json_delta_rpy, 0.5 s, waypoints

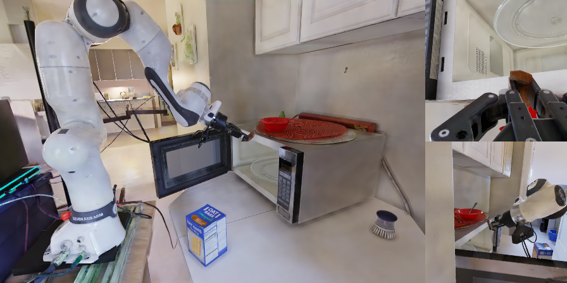R 560 245 299, 82 -17 -55, 21 98 2, 17. Camera 287 -615 537, 14 95 -27, 99 -15 -4

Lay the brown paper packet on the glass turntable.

{"arm": {"position": {"x": 4.4, "y": 14.5, "z": -78.0}, "rotation": {"roll": -1.3, "pitch": -1.8, "yaw": 7.6}, "grip": 0.00}}
